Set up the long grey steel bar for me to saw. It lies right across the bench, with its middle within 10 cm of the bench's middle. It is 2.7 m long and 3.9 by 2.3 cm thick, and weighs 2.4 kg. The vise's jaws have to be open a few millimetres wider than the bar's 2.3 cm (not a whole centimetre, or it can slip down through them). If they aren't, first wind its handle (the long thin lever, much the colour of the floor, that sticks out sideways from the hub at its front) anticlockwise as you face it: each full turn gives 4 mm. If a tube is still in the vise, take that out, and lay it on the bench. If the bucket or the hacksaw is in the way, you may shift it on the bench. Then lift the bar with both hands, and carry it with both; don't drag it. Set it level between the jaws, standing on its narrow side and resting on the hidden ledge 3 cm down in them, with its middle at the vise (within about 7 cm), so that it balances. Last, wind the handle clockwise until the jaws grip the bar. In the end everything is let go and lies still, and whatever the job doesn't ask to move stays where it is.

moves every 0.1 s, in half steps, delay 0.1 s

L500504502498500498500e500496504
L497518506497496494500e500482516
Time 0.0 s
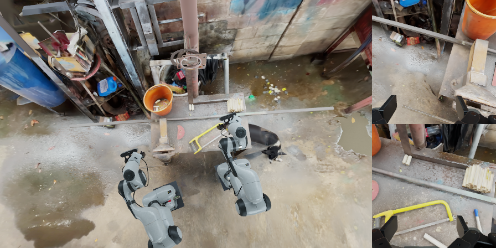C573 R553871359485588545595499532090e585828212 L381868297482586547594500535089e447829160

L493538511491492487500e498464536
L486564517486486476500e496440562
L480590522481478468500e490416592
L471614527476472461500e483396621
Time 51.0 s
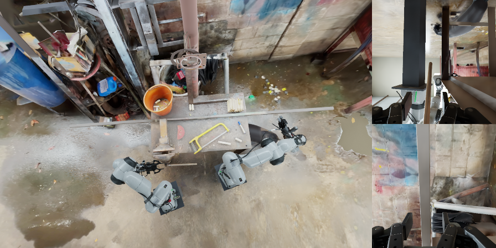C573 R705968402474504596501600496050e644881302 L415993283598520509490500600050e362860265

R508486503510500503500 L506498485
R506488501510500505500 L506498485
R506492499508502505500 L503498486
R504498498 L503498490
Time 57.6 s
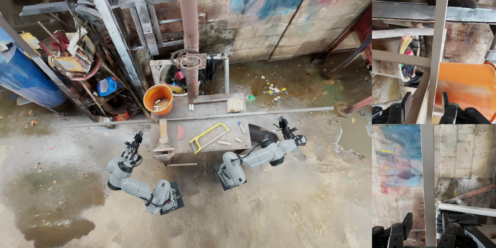C573 R706966402474500597500600500050e644884301 L360966368534511594493401514050e359851257

L486502573517490508500
L487502567515492506500
L486502557514494505500
L485500551512494503500
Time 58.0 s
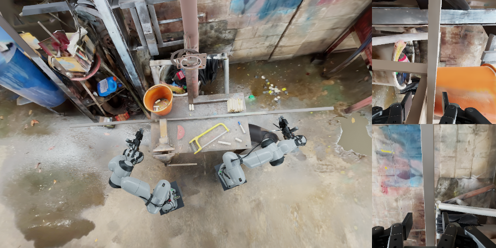C573 R706966402474500597500600500050e644884301 L360966375530507595497400508050e359855259

L483500545512494503500
L485498543510494501500
L488498541510494501500
L487496543510494501500
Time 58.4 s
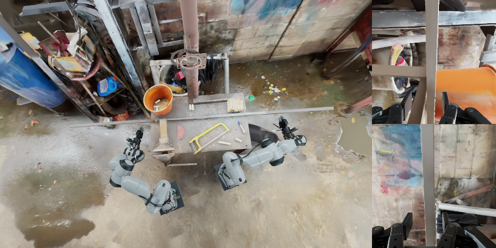C573 R706966402474500597500600500050e644884301 L360967378529505596499400505050e359858260

L487496543510494503500
L488496537510496501500
L487498531508496501500
L485498525506496499500
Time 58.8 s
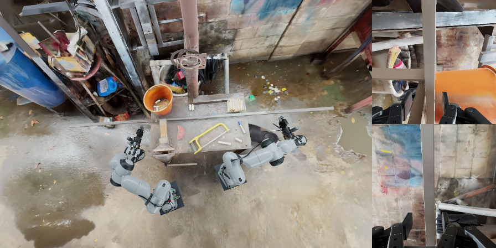C573 R706966402474500597500600500050e644884301 L360967381528503596501400503050e359860262

L486496523506496499500
L486496521506496499500
L488496521506498499500
L488496517506498499500
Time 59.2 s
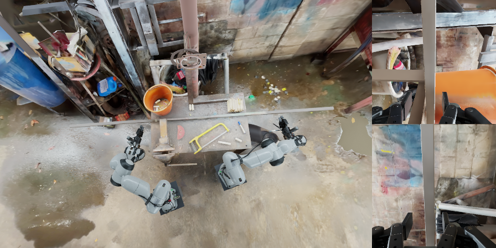C573 R706966402474500597500600500050e644884301 L360966383527502596501400502050e359861262

L491498511
L493500505
hold
L498496496
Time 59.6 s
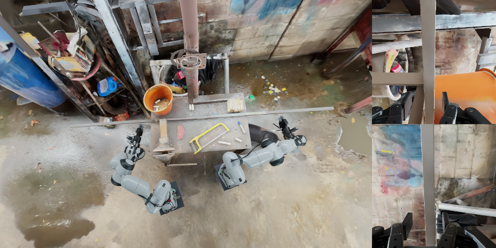C573 R706966402474500597500600500050e644884301 L358967385526500597500400500050e359863262

L501496494
L504494496
L506496497
L508496497
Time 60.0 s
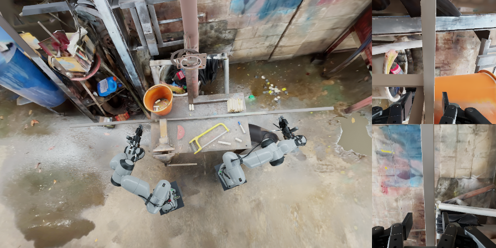C573 R706966402474500597500600500050e644884301 L358966385525500597500400500050e358864262

L507498495
L507498495
L507498495
L507498495
L504498496
L502498496
L500498496
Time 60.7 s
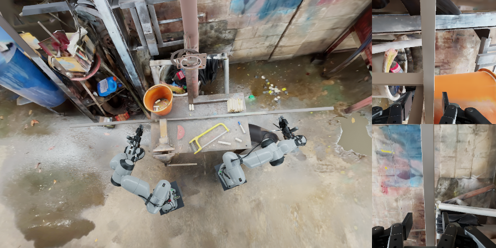C573 R706966402474500597500600500050e644884301 L359967384526500597500400500050e358864262

L498498498
L498498498
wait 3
R494502515 L505498515
R491502531 L509498529
R487504551 L515498550
R481504568 L517502568
R483506571 L514506578
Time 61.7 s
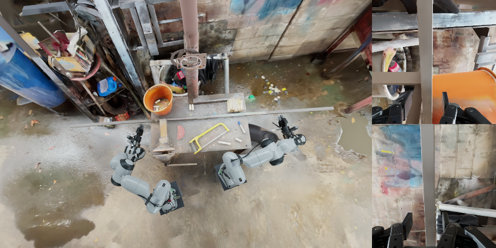C573 R705966407475500597499600500050e643884303 L361965387528499596501400498050e359864263

R485508567 L510514579
R491508551 L501518568496494496496
R496510538 L496522558497492494500
R502512522 L489526543497492494500
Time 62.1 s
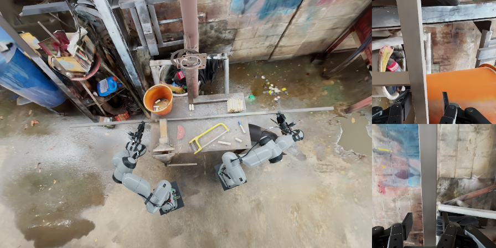C573 R702965415474501597501600499050e642884306 L364963394530500595503400499048e361864267

R505512513 L487524533497492492500
R507510507502500502460 L483522528497492492460
R507510507502500502460 L485522527497492492460
R507508507502500502460 L485520525497492494460
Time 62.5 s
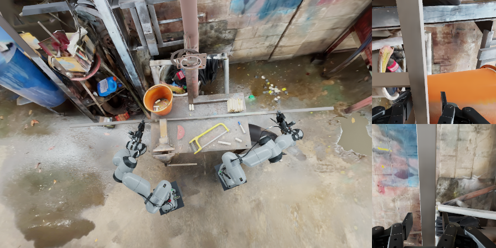C573 R702966416474501597501600500034e641885307 L364966395529502596503400501028e362865268

R505508507502500502466 L487508527501492492472
R505500507502498502477 L487500527503494494477e503518508
R505500507502500502477 L487500527503492494477
R505500507502500502477 L487500527503494494477
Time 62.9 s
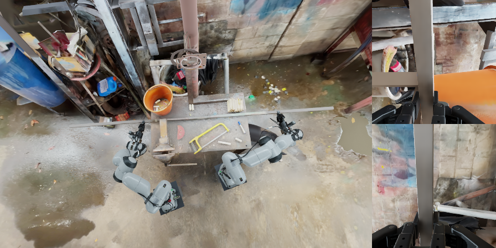C573 R702967416474501597501600500023e641886307 L364966395529502596503400501023e362866268

R505500507 L487500527503494494490
R505500507 L487500527503494494490
R505500507 L487500527503494494490
R505500507 L487500527503494494490
R505486507 L487482533503494494490
R505470507 L486464539503494494490
R508456505 L485448545503494494490
R508442505 L485432551503494494490
R506436501500502502490 L484426555501494494490
R506428499498502502490 L484420555499496494490
R502426496490502501490 L483420548493496493490
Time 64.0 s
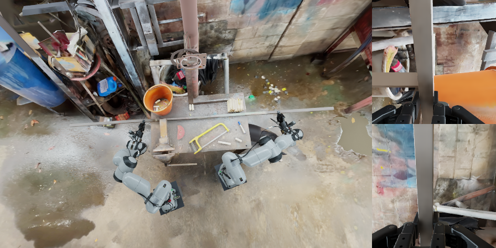C573 R702967416475502597501600498023e641885307 L364966397529504596503400503023e363865268

R501426492486500503490 L480420542487496493490
R497428492476498501490 L476424534479496494490
R493432489470498501490 L475428528475494493490
R493434489464498502490 L474430521469494493490
